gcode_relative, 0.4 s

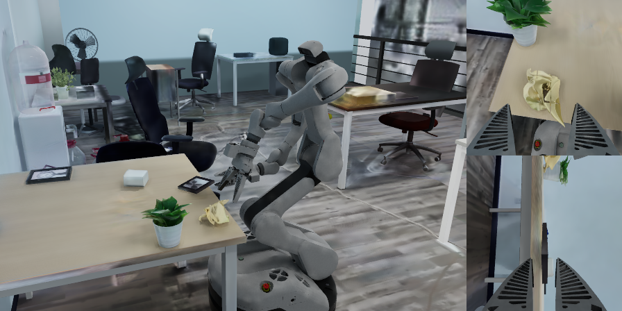R 256 -146 7, 98 21 0, 0 0 100, 44. L 332 236 110, 46 7 -89, 15 -99 1, 119. Base. Camera 832 1707 846, -32 -88 -34, -94 34 0

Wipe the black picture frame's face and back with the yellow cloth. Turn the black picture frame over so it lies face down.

T1 G91 G1 X33.2 Y6.7 Z0.9 A0.0 B0.0 C0.0 S44.3
T2 G91 G1 X28.5 Y5.6 Z-45.9 A0.2 B-0.2 C0.0 S118.6
